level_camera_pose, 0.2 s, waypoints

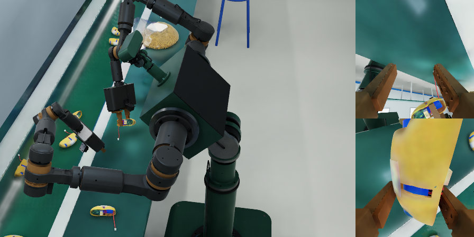R -215 1195 1528, 14 87 -48, -55 -34 -77, 36. L -299 1214 1397, 39 87 30, -62 1 78, 37. Base. Camera 1331, 0 61 79, 100 0 0
R446799632514587452445466423036 L425804599539587530438501578037 B500500500

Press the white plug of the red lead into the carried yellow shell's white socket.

R446799632513587453446466423029 L426805604539587531437501578038 B500500501
